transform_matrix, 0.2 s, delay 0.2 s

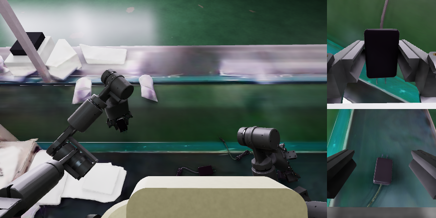R 327 -449 104, 0 -74 -67, -100 1 -1, 70. L 548 260 73, 10 7 -99, 52 -85 -1, 39. Camera -7 43 895, 62 2 -79, 1 -100 -2
right matrix: -0.011 -1.000 0.000 0.327 -0.671 0.008 -0.742 -0.449 0.742 -0.008 -0.671 0.104; gripper: 0.070
left matrix: 0.848 0.520 0.104 0.548 0.515 -0.854 0.070 0.260 0.125 -0.006 -0.992 0.073; gripper: 0.039

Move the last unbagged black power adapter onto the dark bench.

right gripper: 0.072
left matrix: 0.837 0.536 0.105 0.541 0.532 -0.844 0.073 0.257 0.128 -0.005 -0.992 0.077; gripper: 0.000
